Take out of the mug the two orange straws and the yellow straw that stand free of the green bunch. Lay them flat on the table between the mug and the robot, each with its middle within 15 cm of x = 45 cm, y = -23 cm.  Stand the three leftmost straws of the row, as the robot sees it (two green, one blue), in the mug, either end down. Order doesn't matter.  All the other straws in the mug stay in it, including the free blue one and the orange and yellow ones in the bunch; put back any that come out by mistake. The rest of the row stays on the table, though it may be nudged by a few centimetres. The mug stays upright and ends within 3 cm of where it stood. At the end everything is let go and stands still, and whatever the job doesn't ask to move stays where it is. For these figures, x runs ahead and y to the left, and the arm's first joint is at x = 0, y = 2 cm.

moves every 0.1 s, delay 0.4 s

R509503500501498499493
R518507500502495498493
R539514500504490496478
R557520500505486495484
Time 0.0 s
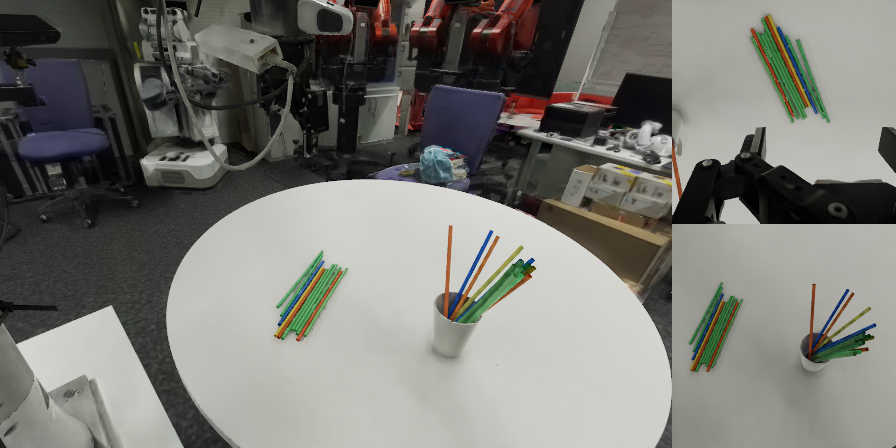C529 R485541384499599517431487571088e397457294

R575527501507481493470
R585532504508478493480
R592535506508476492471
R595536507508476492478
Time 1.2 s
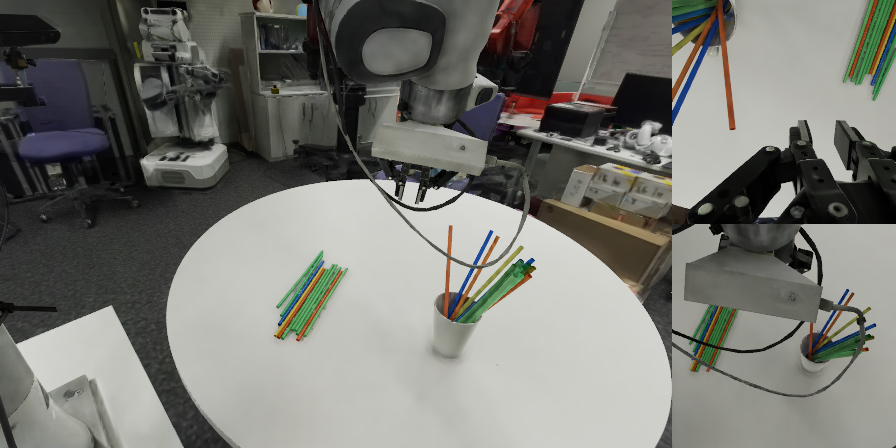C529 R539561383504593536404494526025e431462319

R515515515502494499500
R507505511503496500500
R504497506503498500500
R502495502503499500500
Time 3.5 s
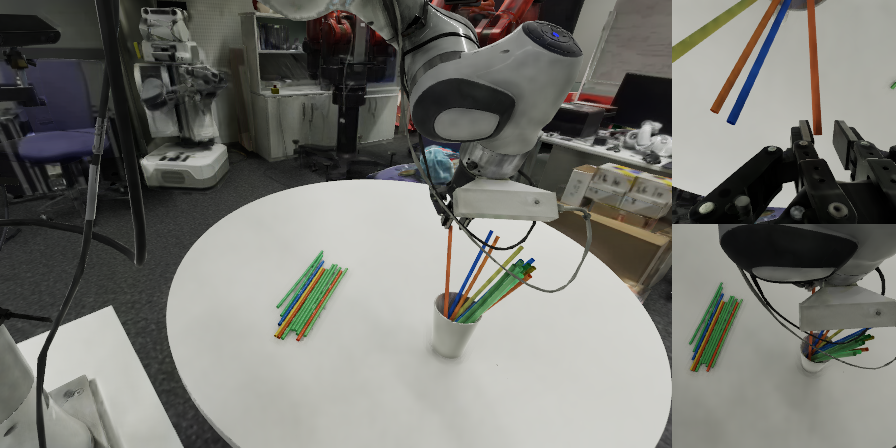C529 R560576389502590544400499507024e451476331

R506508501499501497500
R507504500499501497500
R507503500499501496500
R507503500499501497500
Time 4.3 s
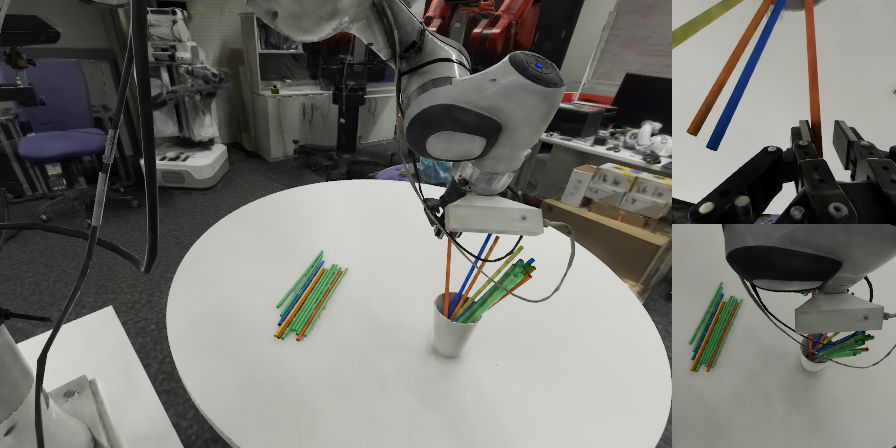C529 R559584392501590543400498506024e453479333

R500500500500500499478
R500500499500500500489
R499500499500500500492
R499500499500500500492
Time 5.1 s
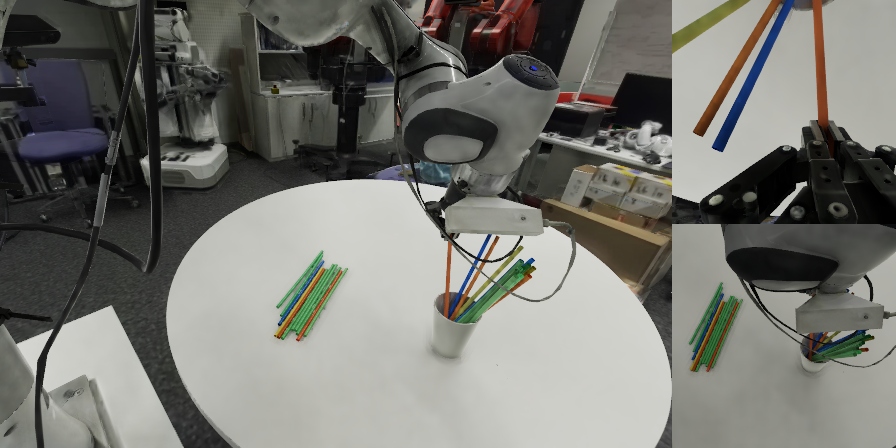C529 R560585392503590543400500506008e454479333

hold
R499493501
R499486503502500500492
R499478505
R499470507504500500492
R499462509505500500492
R497457509506500501492
R496447510507500502492
R494439510509500503492
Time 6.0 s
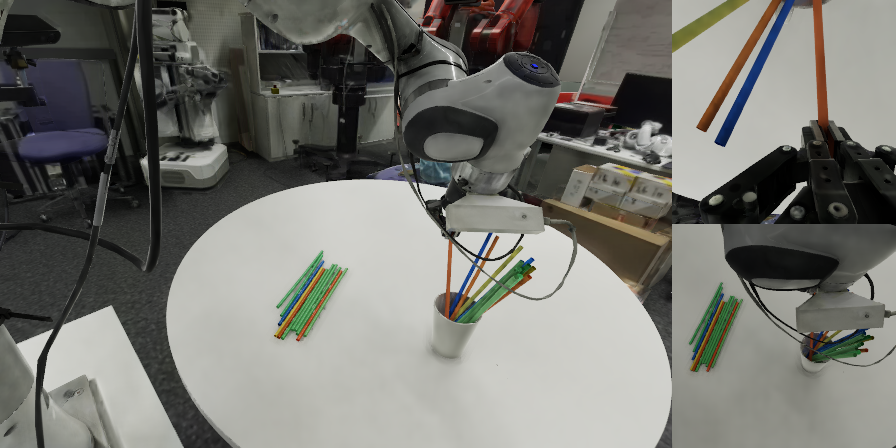C529 R561583392504590543400501507008e453478333

R494435509510500503492
R494434507510500503492
R494446505508500503492
R494458503506500504492
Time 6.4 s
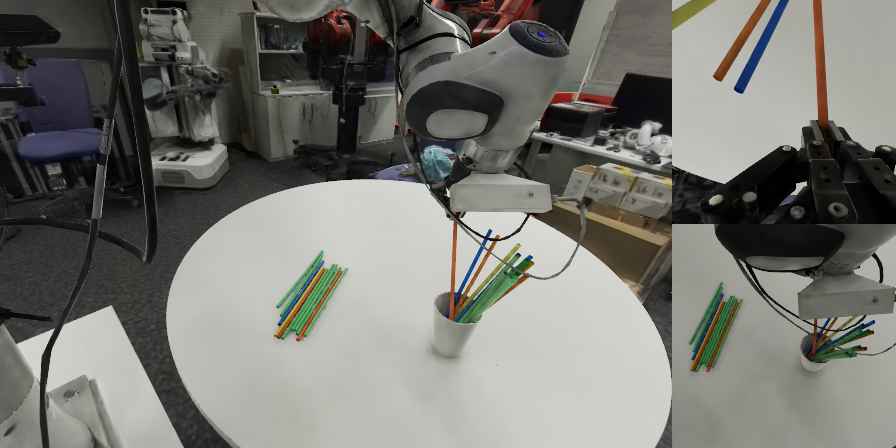C529 R562572395506587548400503507008e451476331

R494475502504500504492
R494486502502500505492
R494493501501500505492
R495494501501500504492
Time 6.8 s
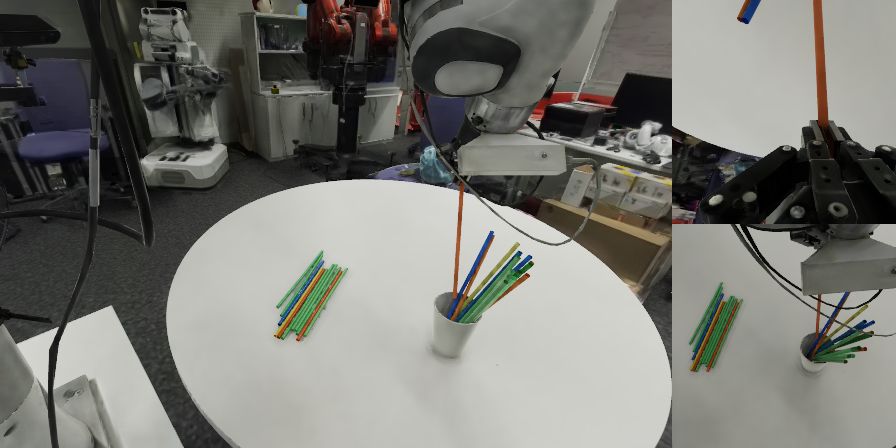C529 R562557397507583555400504507008e447472328

R496494501501500504492
R496494501501500504492
R497494501501500503492
R498495500
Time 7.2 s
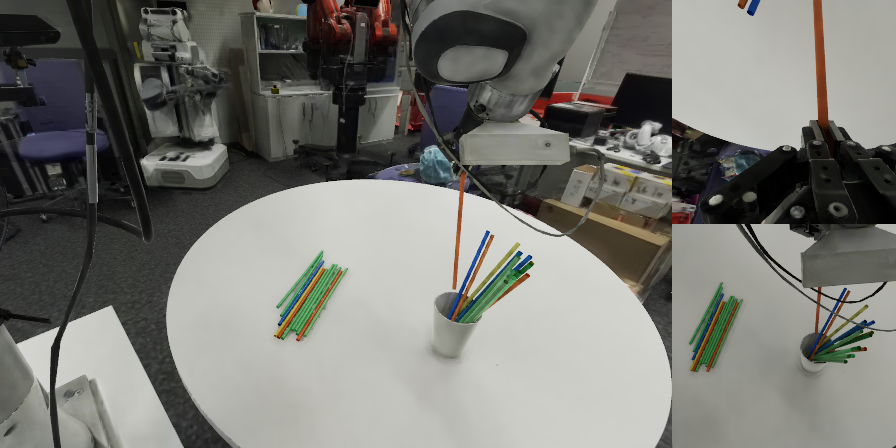C529 R562552398507582557400504507008e446471327

R499497500
hold
hold
hold
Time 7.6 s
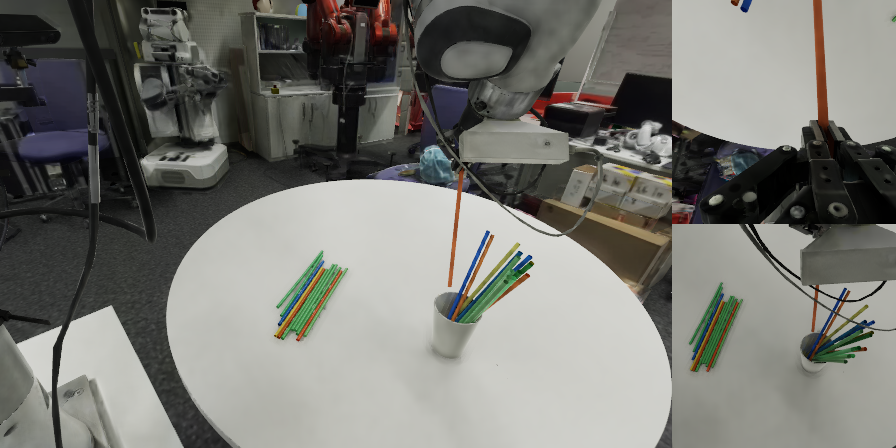C529 R561551398505582558400501507008e446471326

hold
R499501498
R499501498
R499501498
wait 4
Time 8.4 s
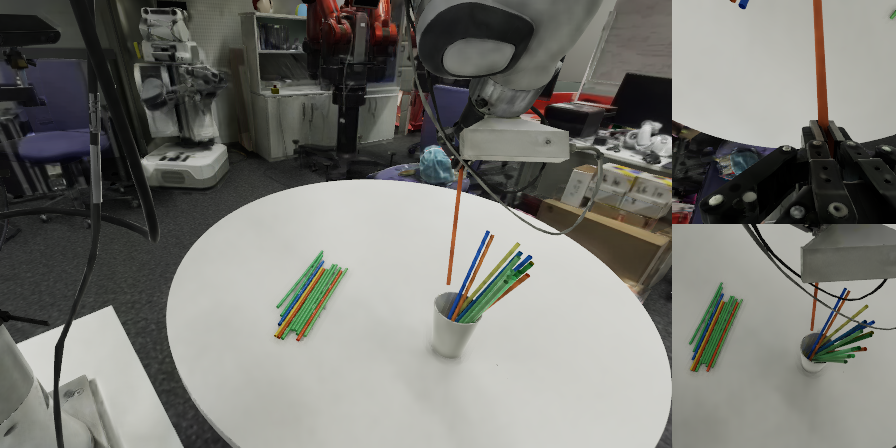C529 R561551398504581558400500507008e447471326

R495502497497500500492
R490503495493500501492
R479508490486501502492
R470512487481501502492
R461523482474501502492
R455531476470501502492
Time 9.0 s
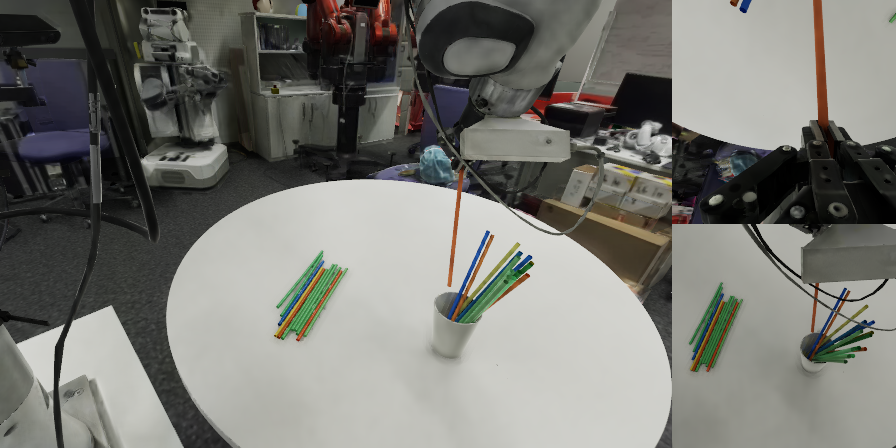C529 R561551398504582557400500506008e447471326

R455545471468501503492
R456555467467502503492
R462566465468502503492
R466572464469502502492
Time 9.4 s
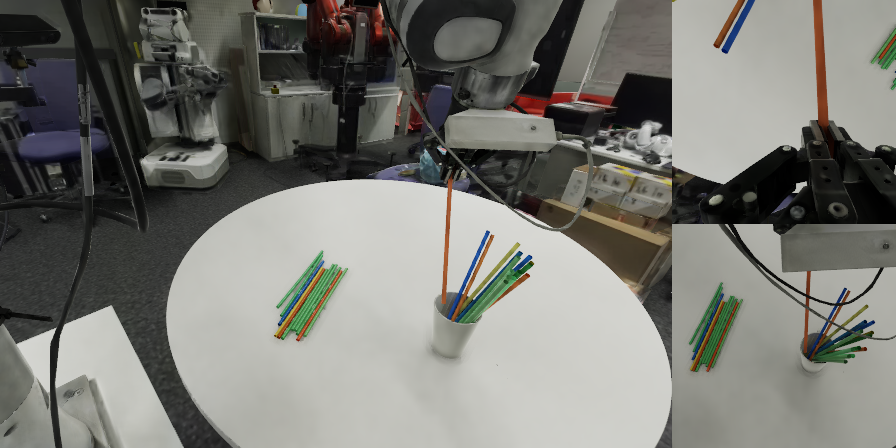C529 R553556392502593537400500507008e443469327

R474578466471502502492
R480582467472501502492
R487584470474501501492
R491585472476501500492
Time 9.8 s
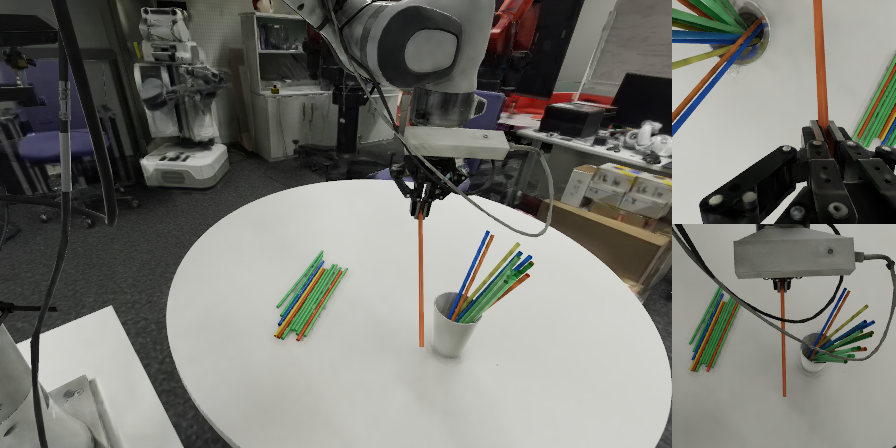C529 R540572382499600502400499508008e439469330

R495586474477501500492
R499586476479500499492
R505579483484500498492
R510571491488499497492
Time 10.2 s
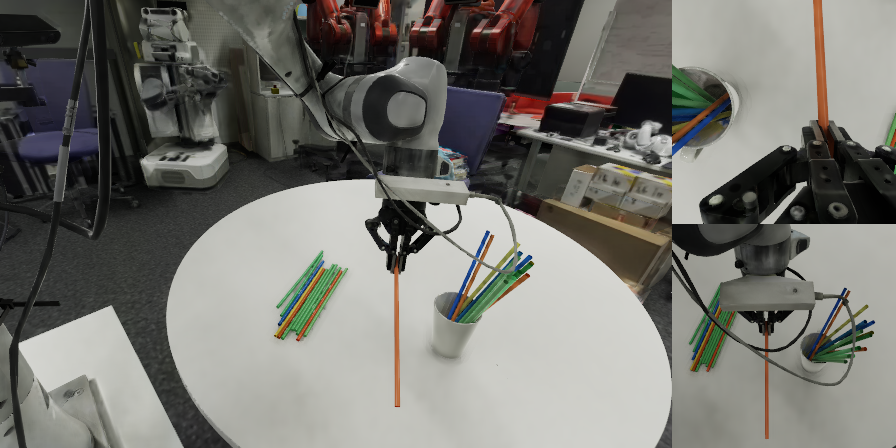C529 R530595371495596473400497509008e442474338

R514554499493499496492
R516540504497499496492
R516523507499499496492
R515512508500499496492
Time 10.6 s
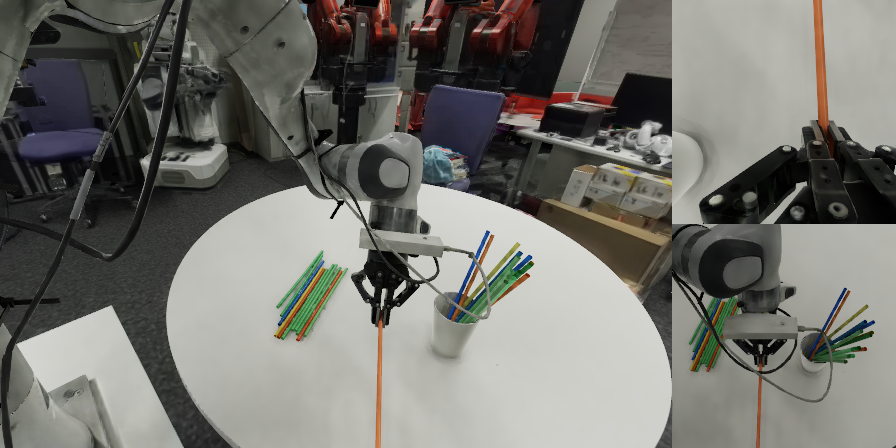C529 R525620362491588454401496511008e448485348

R514506508501499497516
R512504507501499497516
R511504506501499497516
R510505505500499497507
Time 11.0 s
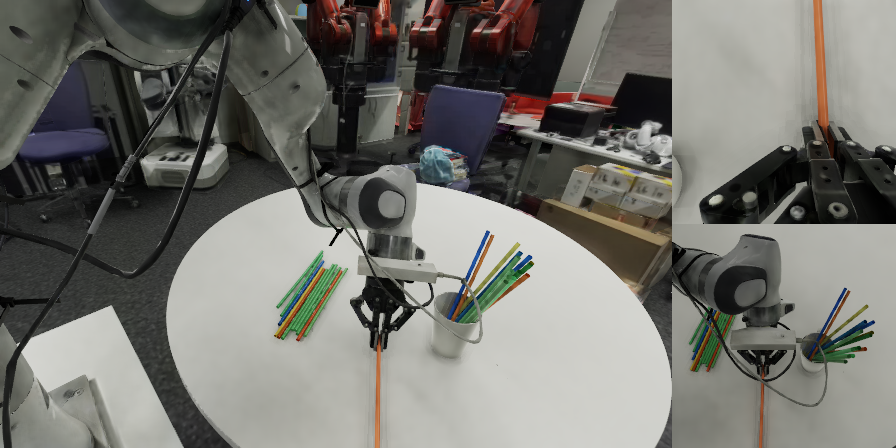C529 R525631360492586450401497511008e452493353

R509505504
R506505503
R503504502
R501502502
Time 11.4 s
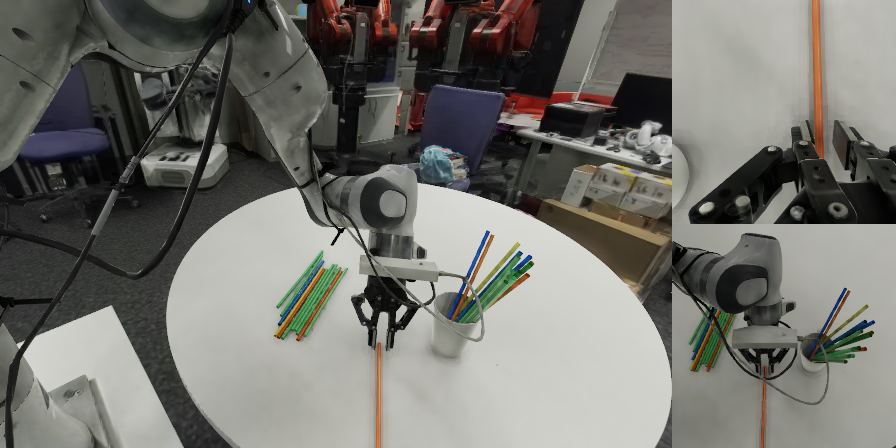C529 R527631361493586450401498511024e452494354

hold
hold
hold
hold
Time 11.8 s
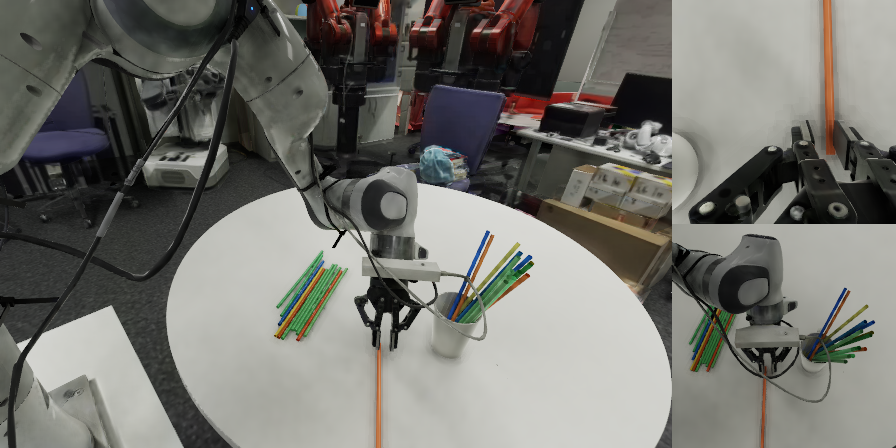C529 R529632362495586450400500510024e453495355

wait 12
R499491501
R499483502
R502465508501503499500
R505450512501506497500
R513439519502514493500
R519434525503521489500
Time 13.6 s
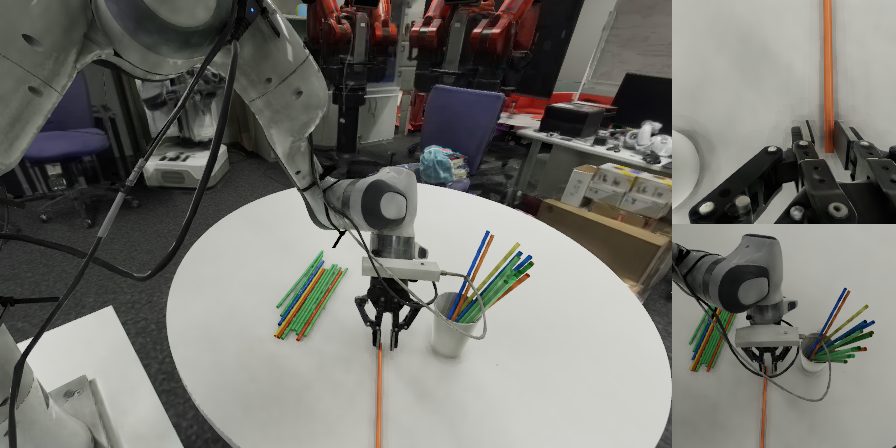C529 R529632362495586450401501510024e452495355

R526435529504526486500
R530438529504528484500
R533442528504529484500
R535445526504530484500
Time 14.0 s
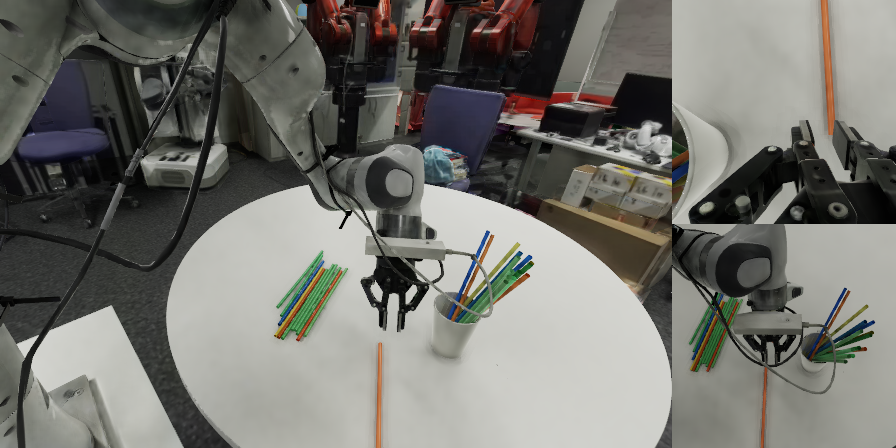C529 R533620367496588453402506518024e450491353

R537448524504530484500
R539451523503530484500
R542454521503530484500
R545458520503530483500
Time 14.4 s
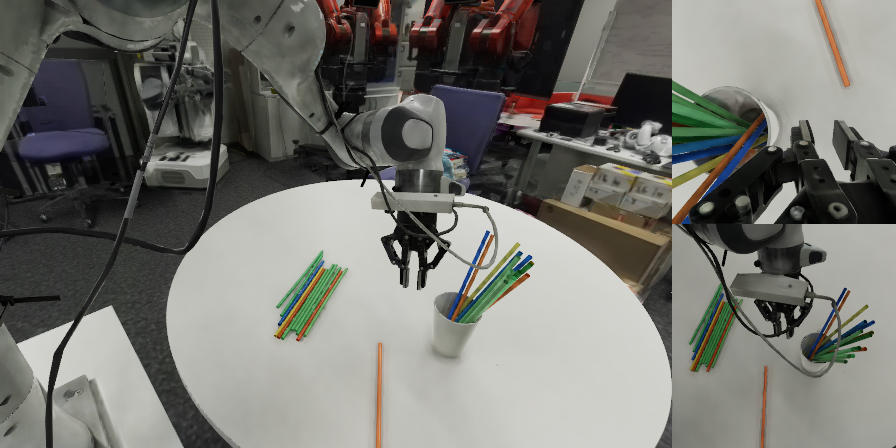C529 R543602376500592460413519545024e449487351

R549463518503531483500
R551467516503531483500
R550473513502528485500
R549477511502526486500
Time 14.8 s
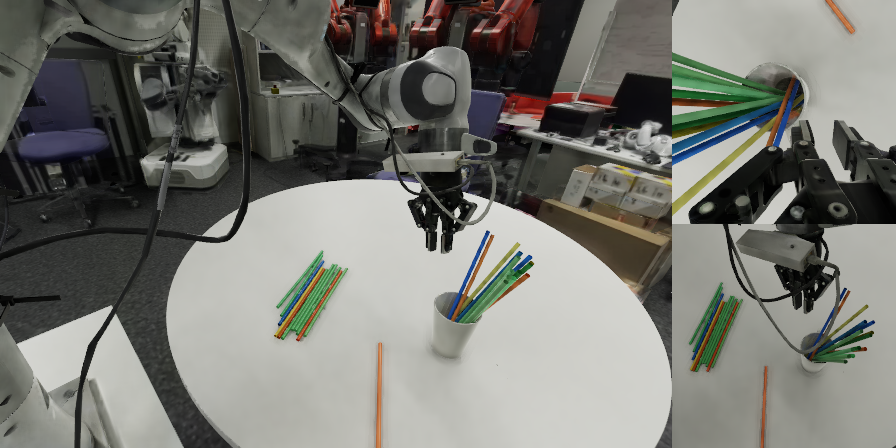C529 R555585382505594467436529571024e450488350

R542490507501521489500
R535501504500517491500
R525514501498511495500
R516522499498507498500
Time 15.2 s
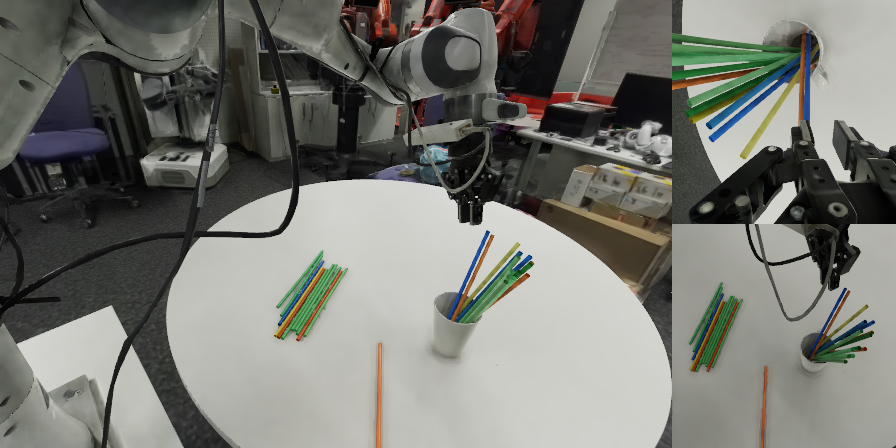C529 R568572386512595470466532588024e454493351

R509519500497503499500
R504513500
R502507502
R501503502
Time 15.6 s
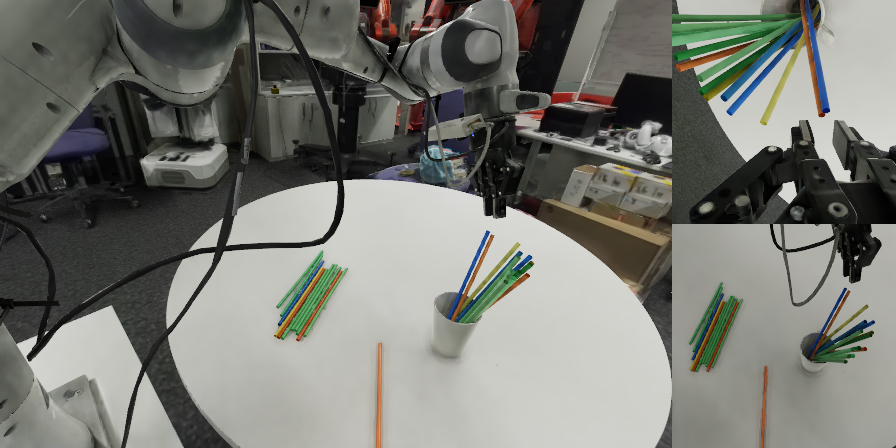C529 R578571387516594471485532594024e460501352

R501503502
R500503502
R500504501
R500503500
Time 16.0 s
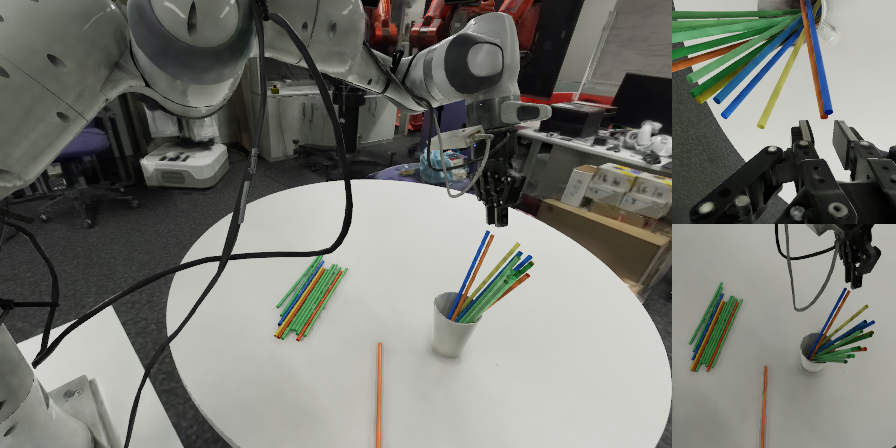C529 R580574386516594469486533593024e462504352

R499502499
hold
hold
R499498499
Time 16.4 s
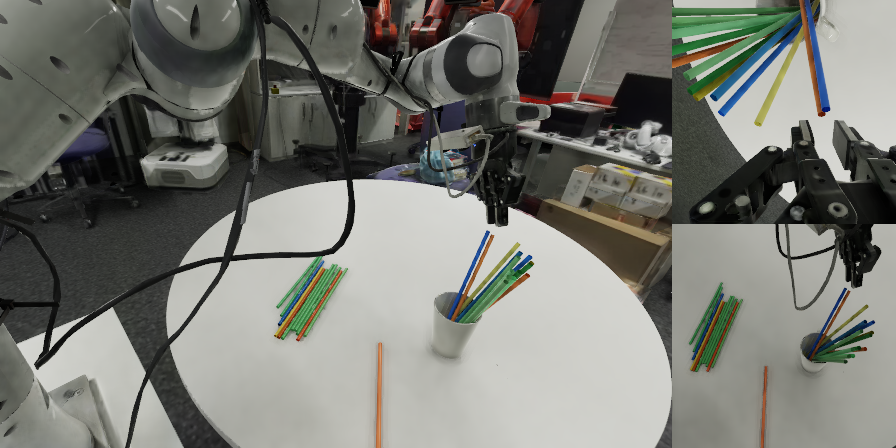C529 R580574387517594469486533593024e462505352

hold
hold
hold
hold
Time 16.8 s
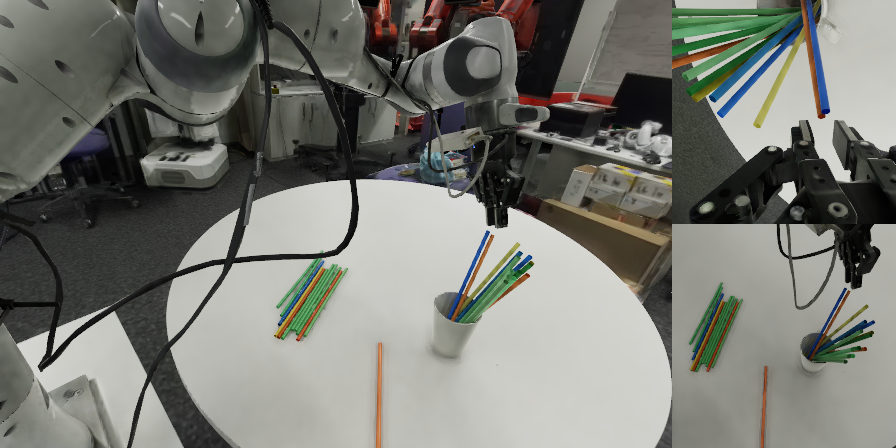C529 R580575387517593468486534593024e463506353

R500506499
R501511497
R502518496
R503523494500500501500
R505524495
R506523496
R506516499
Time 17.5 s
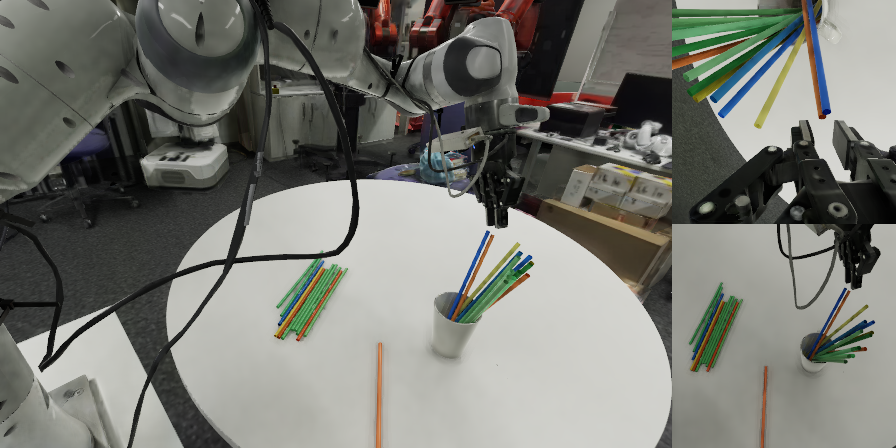C529 R580575387516593468486535593024e463506353

R506510502
R505506504
R504504504502498499500
R504503504502498499500
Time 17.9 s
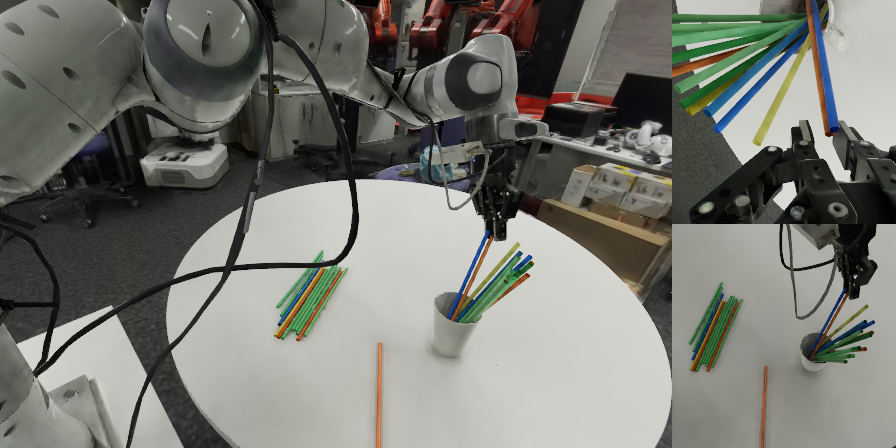C529 R580581384514593465487537592024e464509353

R504503504502498499500
R504503504
R502503502
R501503500
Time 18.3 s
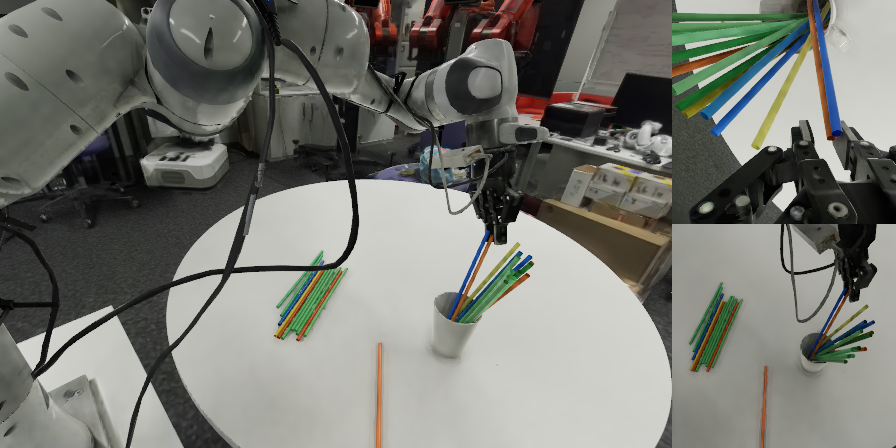C529 R580582384514593465487537592024e464509353

hold
hold
hold
hold
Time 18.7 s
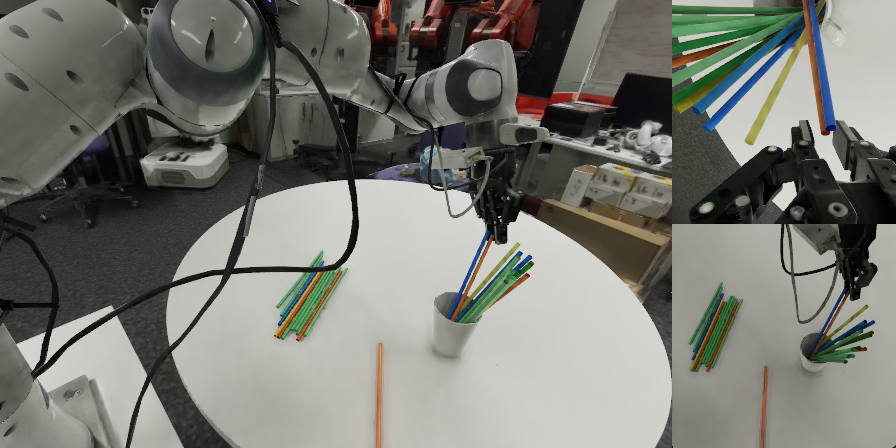C529 R581583385515593467486535592024e464509353

hold
R499499500500500500476
R499499500500500500476
R499499500500500500479
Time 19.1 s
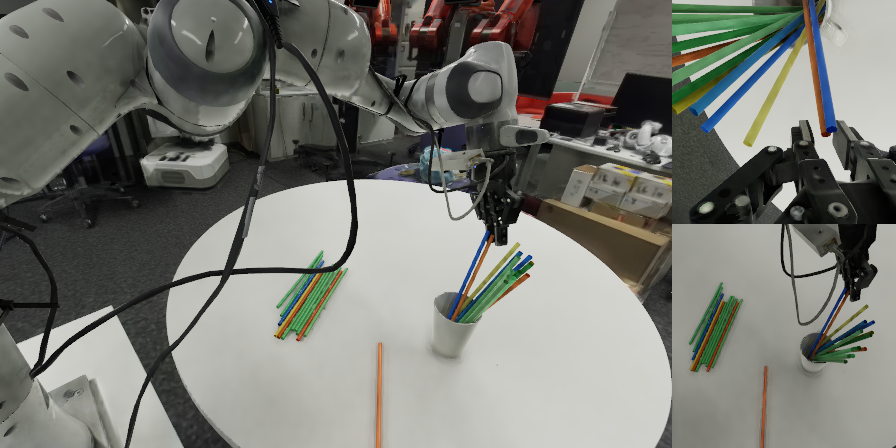C529 R581584385515593467486535592024e464509353

R499499500500500500489
R499499500500500500493
R499499500500500500493
R499499500500500500493
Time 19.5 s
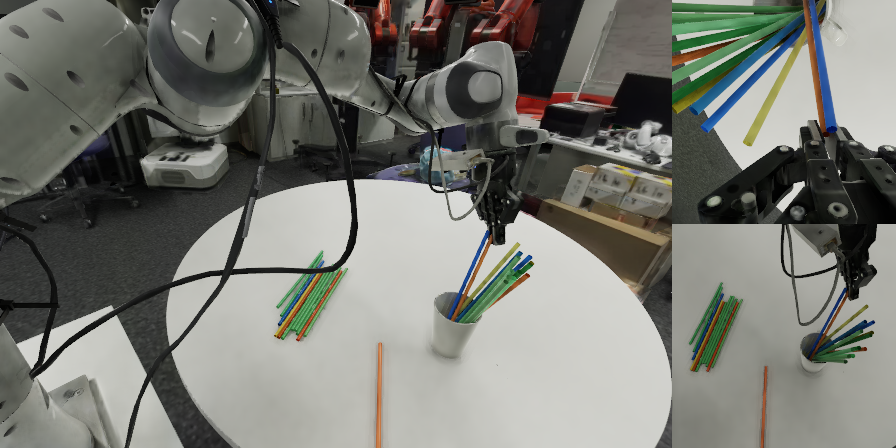C529 R581584385516593467485535592011e464509353

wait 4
R500492501501501499493
R502485502
R503477504502501498493
R504472505503501497493
R504466505504501496493
R504462505504501496493
R504453504505501495493
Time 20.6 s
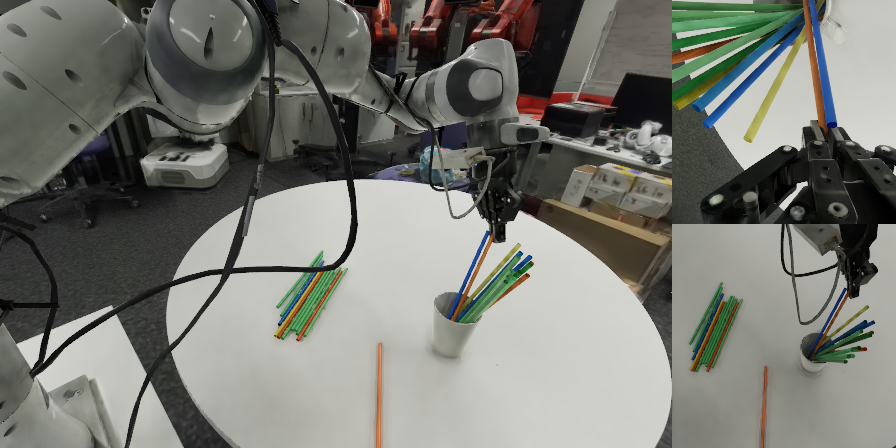C529 R582583385516593467486535593007e464509353

R504445504506501494493
R503442503507501493493
R502441502507501493493
R500454500506501495493
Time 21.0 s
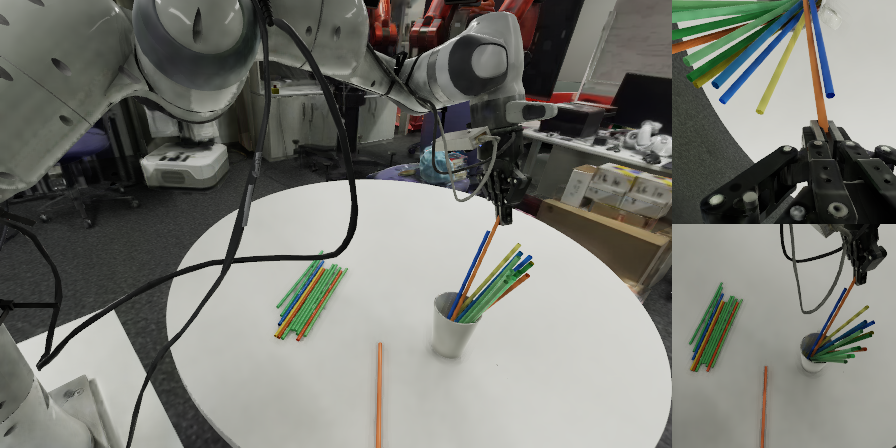C529 R583572387520594472487531594007e463504351

R499466499504501496493
R499483499502501498493
R499495499
hold
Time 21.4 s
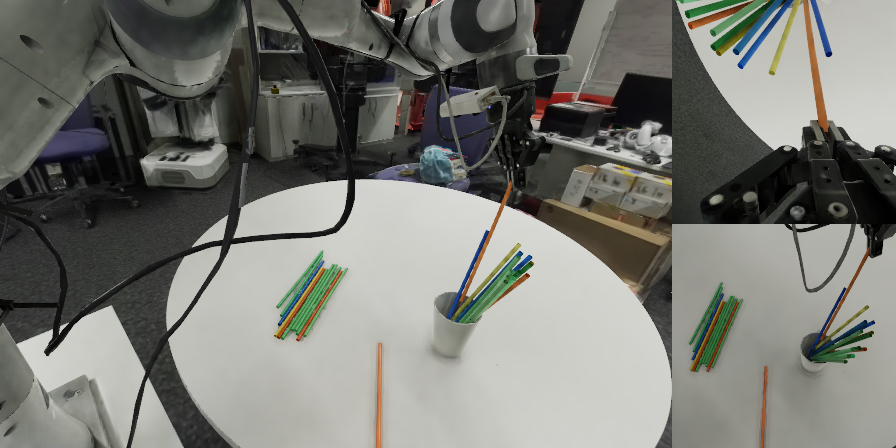C529 R585557389526594478488526596007e460498349

R500502499
hold
hold
hold
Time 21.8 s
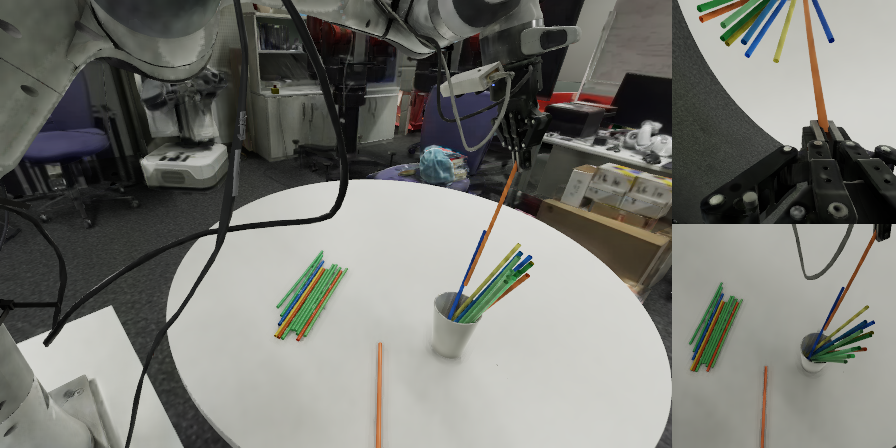C529 R585548389529594482489522597007e458493347

hold
hold
hold
hold
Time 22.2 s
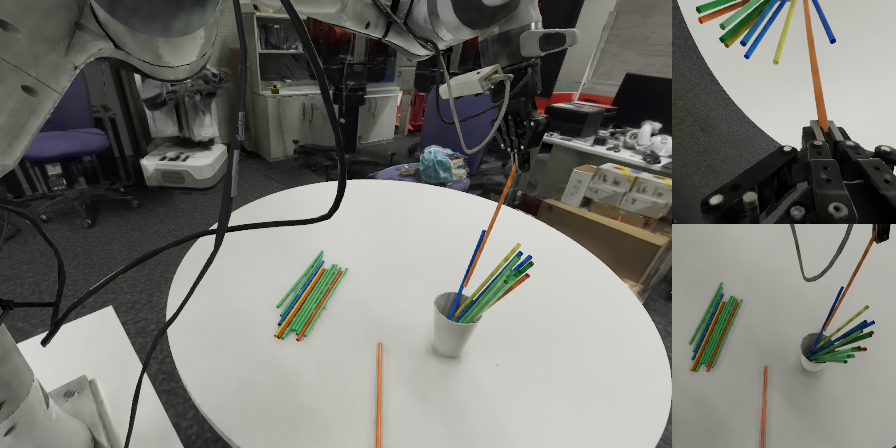C529 R585548389529594482489522597007e458493347

hold
R497503499498499502493
R493505498497496504493
R483509495493491509493
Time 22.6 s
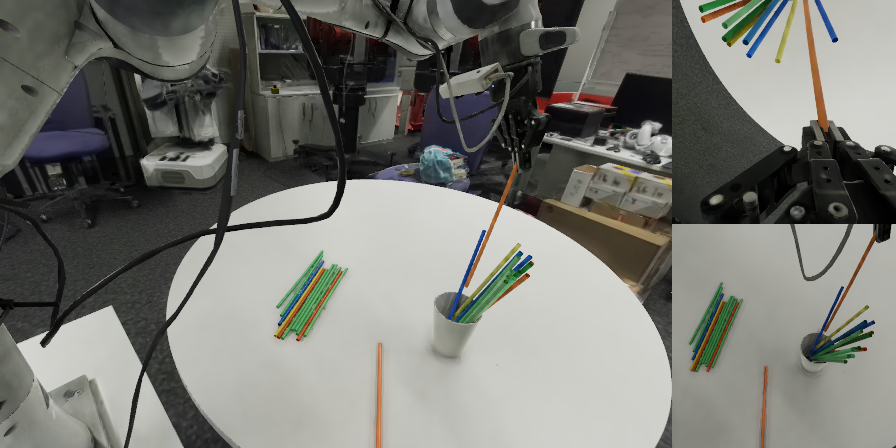C529 R585548388529594481489523597007e458493348

R475513492490486514493
R465518488486481519493
R460521486484478522493
R457525484482476524493
R456528483482475524493
R455534482481475524493
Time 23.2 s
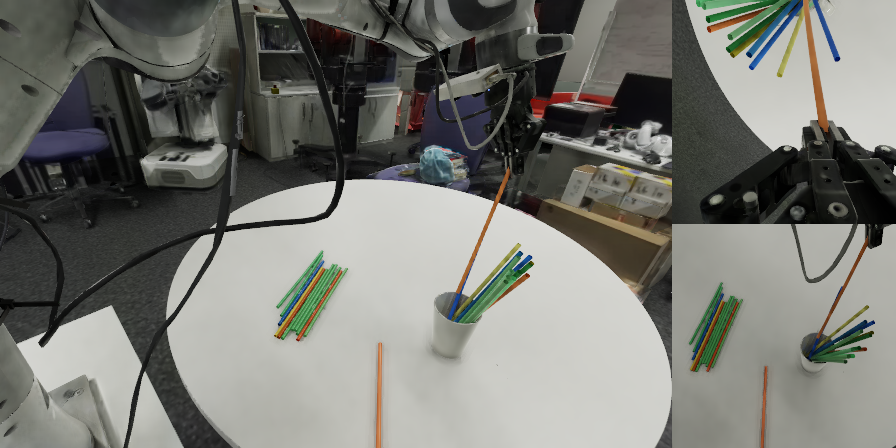C529 R582550388525595479483525595007e458493348

R455538481481475524493
R453543480481475524493
R452546479481475524493
R450551477482475525493
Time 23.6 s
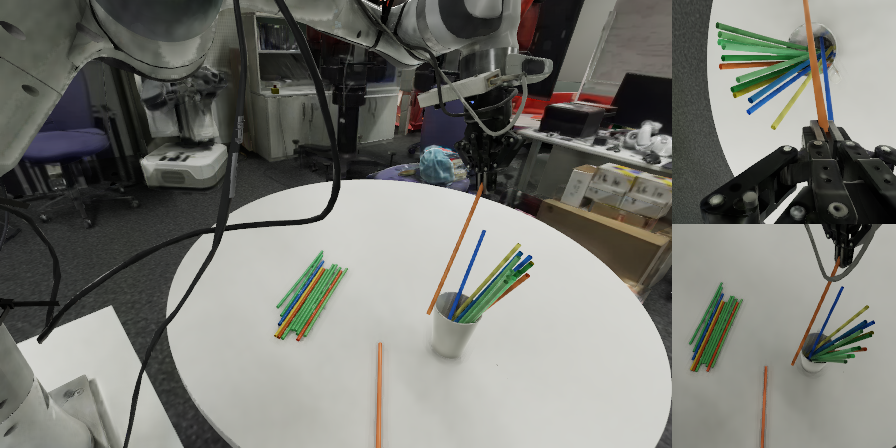C529 R568558384508594467453533582007e457494349

R449555476482475525493
R448561475482476524493
R449565476483476523493
R452569477484478521493
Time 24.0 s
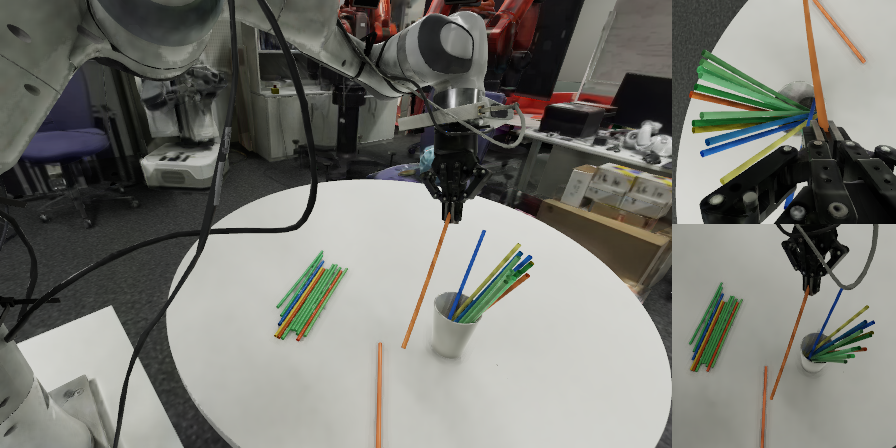C529 R553572379497587451427531561007e454494353

R457571479486479519493
R462573480488480517493
R465574481489482515493
R476568485492486512493
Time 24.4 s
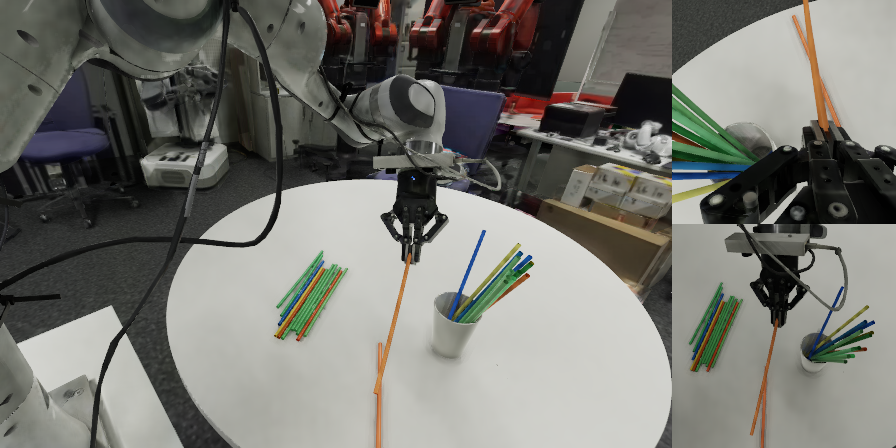C529 R536592373490575435409519537007e450496357

R485563489494489508493
R498548494497493505493
R506535498498495502493
R511519501500497501493
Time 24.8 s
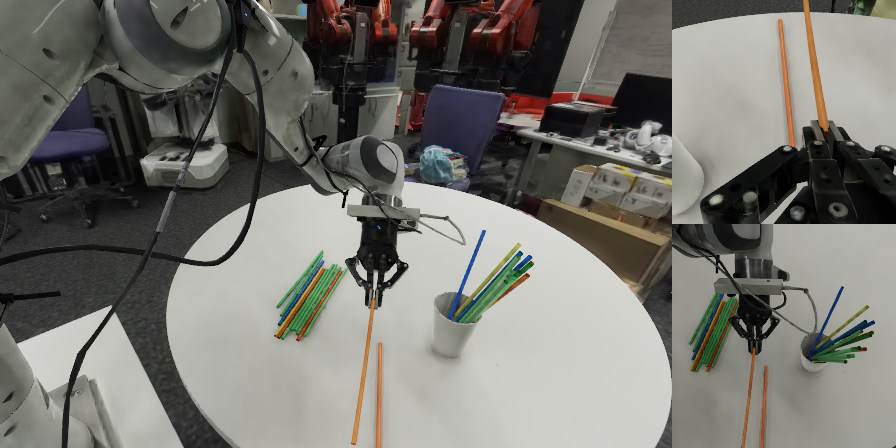C529 R522612368490565425402507519007e449500362

R513508504
R514502505501498500517
R514500505501499500517
R513501504500499500517
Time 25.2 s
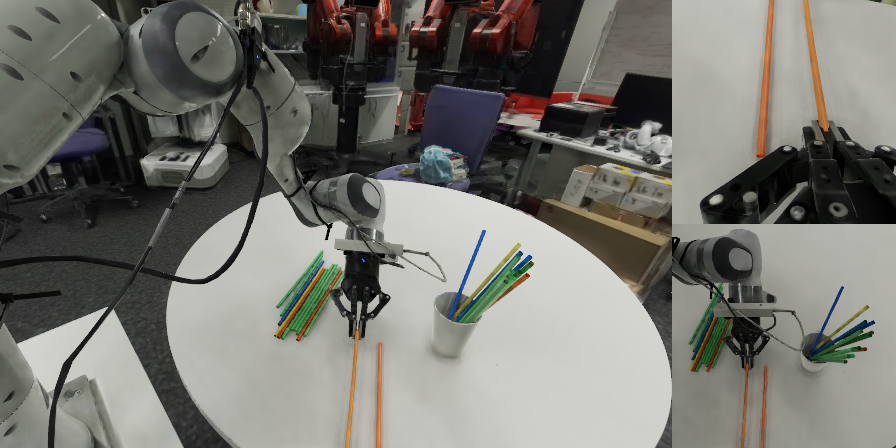C529 R515630364491560420401500511007e449508366

R511502503500499500508
R507503501
R503503499
hold
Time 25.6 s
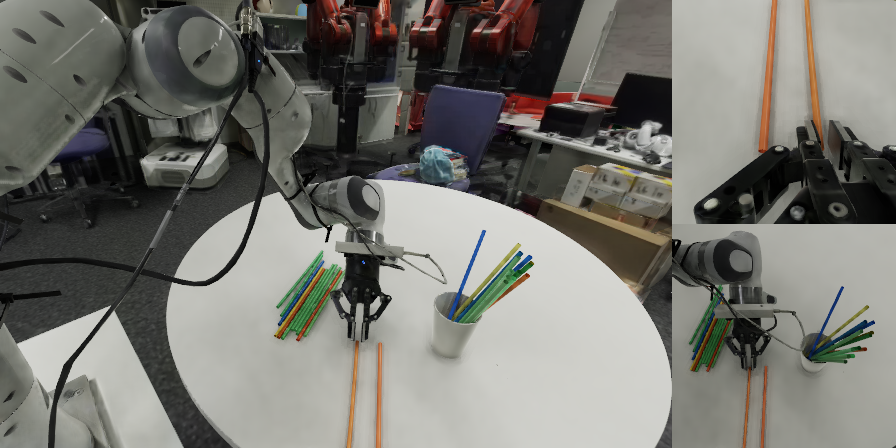C529 R516631365492560420400500510016e449509366

R498500500
R497500500
R497500500
R497500500
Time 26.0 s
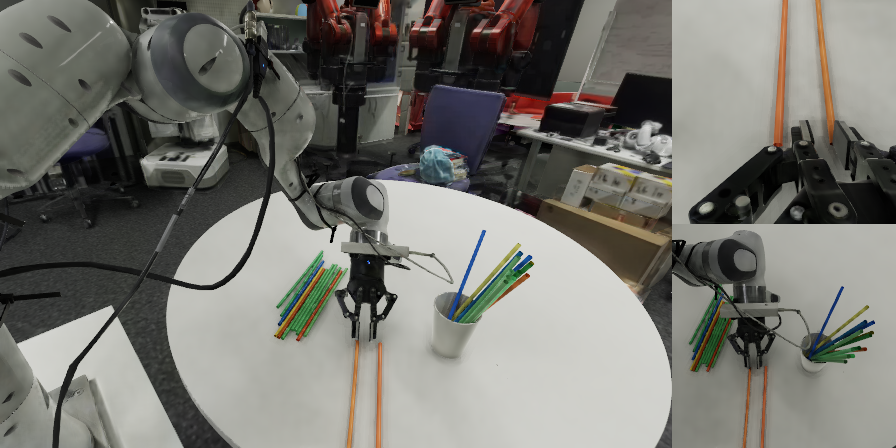C529 R519631366493561421400500509024e451511366

R497500500
R498500499
hold
hold
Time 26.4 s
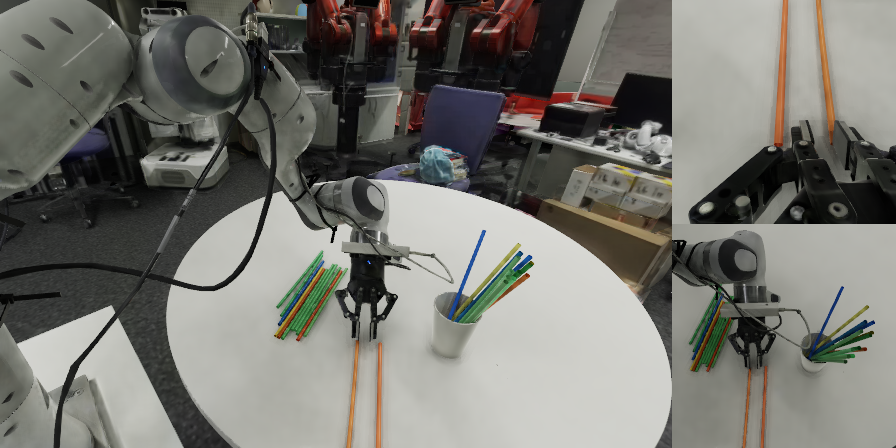C529 R519631366493560420400500509024e451511366

hold
R500491502
R500482504
R504468508501503497500
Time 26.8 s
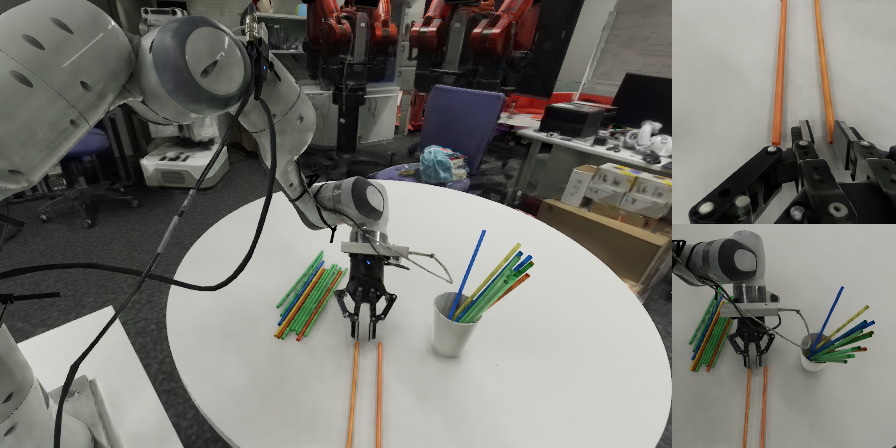C529 R518631366493560420400500509024e451511366

R508454512502505494500
R515447511504511487500
R520445509506515482500
R524446507508520477500
R525448506509523475500
R526450507509524473500
